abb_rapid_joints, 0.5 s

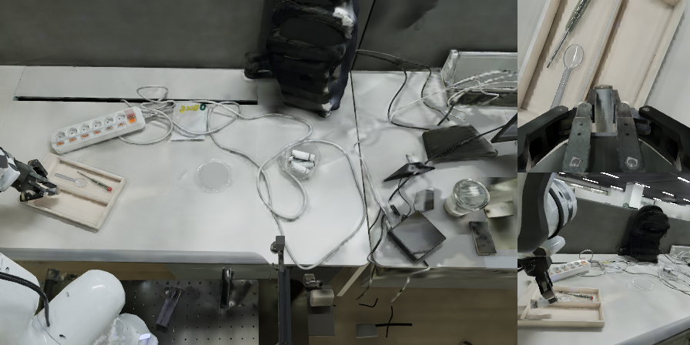R joints 50 27 -11 -124 -16 140 140, 428 282 68, 3 -32 -95, -100 -5 -2, 21. Camera -40 -352 1150, 44 -1 -90, 0 -100 1
MoveAbsJ [49.9,27.2,-11.1,-124.1,-15.9,140.2,139.6], vmax, fine, tool0;
g_MoveTo 20.6;

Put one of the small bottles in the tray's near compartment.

MoveAbsJ [49.6,30.7,-10.2,-122.8,-14.6,142.0,139.9], vmax, fine, tool0;
g_MoveTo 11.1;
